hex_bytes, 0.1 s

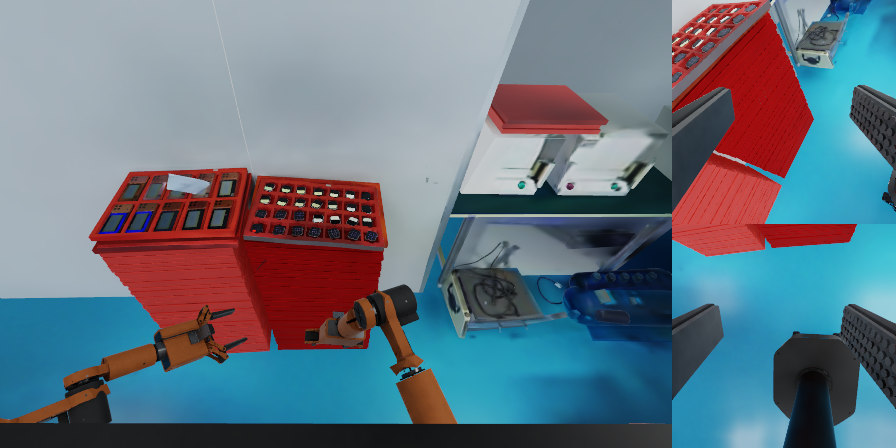R -19 800 345, -20 95 25, 98 21 1, 73. L -250 770 378, 59 56 57, 49 31 -81, 72. Base. Camera 926, 0 72 69, 100 0 0

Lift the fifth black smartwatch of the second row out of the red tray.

80080080080080080000180080080080080080002383F800800
